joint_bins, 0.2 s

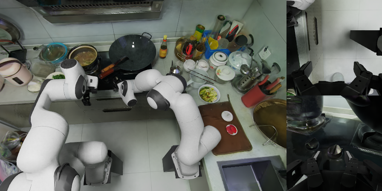R joints 32 43 9 -103 -153 145 113, 601 167 68, 83 38 -41, 42 -91 0, 49. L joints 0 -41 0 -154 0 113 45, 330 297 311, 1 1 -100, -100 1 -1, 85. Camera -145 -7 1173, 48 -3 -88, -7 -100 -1

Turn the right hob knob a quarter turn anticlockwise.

128 120 129 117 129 125 129 147 128 128 128 128 128 128 128 255
